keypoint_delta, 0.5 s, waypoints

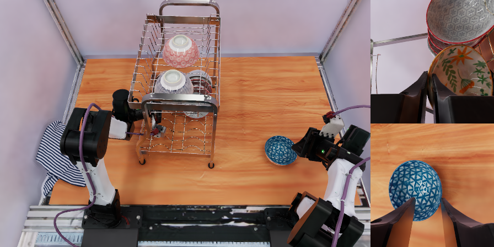R 375 860 409, -24 63 74, 94 34 2, 35. L -84 810 603, 93 10 36, -13 99 6, 7. Camera 962, -2 86 51, 100 3 0

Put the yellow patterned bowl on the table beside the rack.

R500490500496501497505502499 L494485489502485502500499498
